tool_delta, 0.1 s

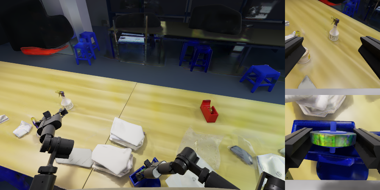R -7 856 306, -43 86 26, 75 19 63, 57. L -524 598 527, -48 40 78, 82 -11 56, 76. Base. Camera 962, -1 66 76, 100 1 0

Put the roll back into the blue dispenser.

R498500500500498501490 L500500500500500500501 B500500499
